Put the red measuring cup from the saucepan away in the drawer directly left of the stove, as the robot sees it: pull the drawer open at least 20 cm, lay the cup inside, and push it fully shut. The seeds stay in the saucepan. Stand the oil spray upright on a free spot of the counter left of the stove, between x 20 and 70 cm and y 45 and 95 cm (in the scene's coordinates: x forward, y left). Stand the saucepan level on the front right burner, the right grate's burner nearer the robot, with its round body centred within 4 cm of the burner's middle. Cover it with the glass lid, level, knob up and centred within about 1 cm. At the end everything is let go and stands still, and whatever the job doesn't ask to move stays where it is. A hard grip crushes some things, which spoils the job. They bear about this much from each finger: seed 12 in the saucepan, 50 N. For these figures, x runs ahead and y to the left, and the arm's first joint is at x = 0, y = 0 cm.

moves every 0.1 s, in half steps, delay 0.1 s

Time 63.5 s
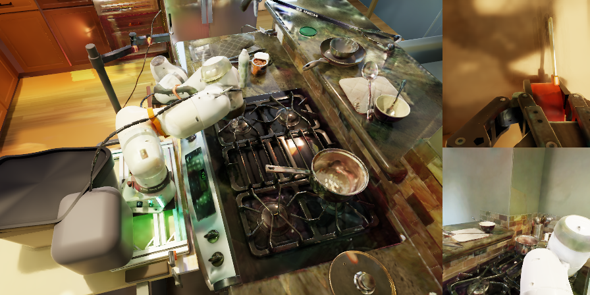C553 R438764513505598516400504509030e506650422

R483532496
R483530496
R483526496497498503524
R483524496497498503524
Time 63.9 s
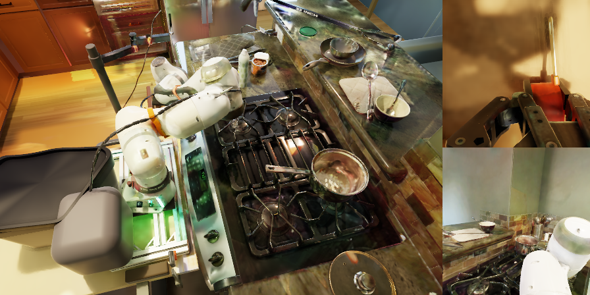C553 R438766513505599516400504509030e506651423

R483524496497498503524
R481522497499498503515
R481518497500498504506
R484512498
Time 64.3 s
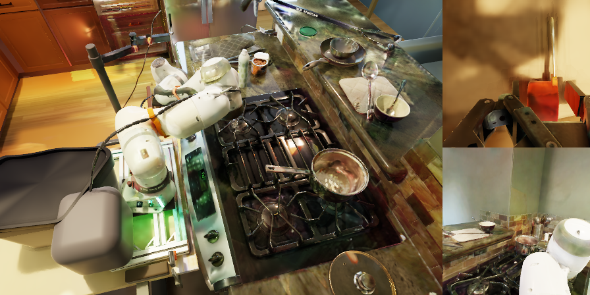C553 R438768513505599515400504509054e506652423

R488508503
R495502504
hold
hold
